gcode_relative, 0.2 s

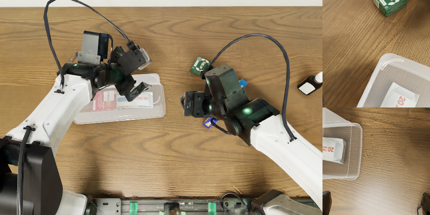R 307 -69 137, 44 34 -83, 13 -94 -31, 79. L 390 98 142, 38 -59 -72, -86 -50 -5, 94. Camera 61 34 787, 33 0 -95, 0 -100 0

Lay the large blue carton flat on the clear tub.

T1 G91 G1 X0.9 Y-6.3 Z0.7 A0.1 B2.4 C-1.6 S73.2
T2 G91 G1 X6.3 Y-14.8 Z-3.7 A0.5 B0.8 C2.7 S94.1
